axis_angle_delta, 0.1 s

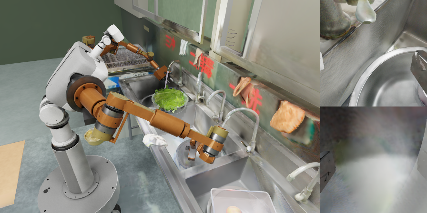R 549 -221 -182, 34 40 -85, 55 65 52, 59. L 657 424 38, 48 -65 -59, -81 -59 -1, 61. Camera -18 -994 836, 31 76 -56, 93 -38 0

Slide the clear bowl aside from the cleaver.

right position: 0.2 1.2 0.0; rotation: 0.10 -0.99 0.08 0.4; gripper: 4.1
left position: -0.2 -0.2 0.0; rotation: 0.08 0.89 -0.45 0.4; gripper: 6.0
